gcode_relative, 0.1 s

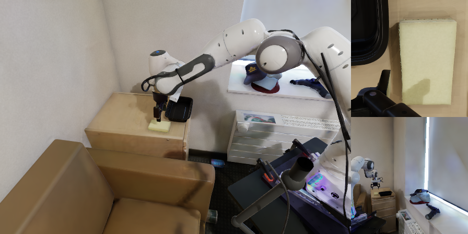R 647 380 92, 0 0 -100, -72 70 0, 89. Camera -91 704 776, 66 -37 -65, -48 -88 0

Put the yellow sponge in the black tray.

G91 G1 X4.8 Y3.2 Z-11.4 A0.0 B0.0 C1.0 S89.0
